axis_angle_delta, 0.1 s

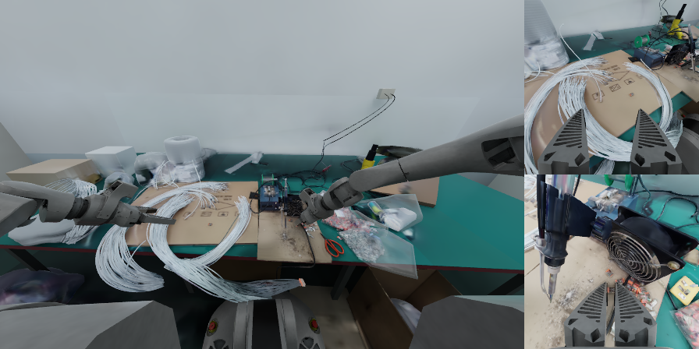R 404 -169 25, 42 26 -87, 52 -85 0, 16. L 333 420 144, 61 -36 -71, -50 -87 0, 119. Base. Camera -129 24 586, 88 -2 -47, -2 -100 1

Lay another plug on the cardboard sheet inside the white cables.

right position: 0.0 0.0 0.0; rotation: -0.73 0.32 -0.61 0.1; gripper: 1.3
left position: 0.0 0.0 0.0
base: 0.0 0.0 0.0
